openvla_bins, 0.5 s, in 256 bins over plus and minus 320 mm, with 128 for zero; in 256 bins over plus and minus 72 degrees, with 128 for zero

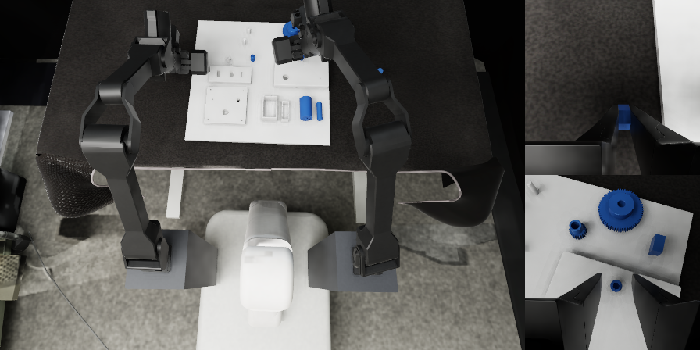R 109 -338 905, -13 -26 96, 97 -23 7, 26. L -234 -312 949, 2 -28 96, 100 3 -1, 7. Camera 838, 0 -29 -96

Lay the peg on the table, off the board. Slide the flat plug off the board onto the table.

128 132 142 128 128 128 78 128 128 128 128 128 128 61
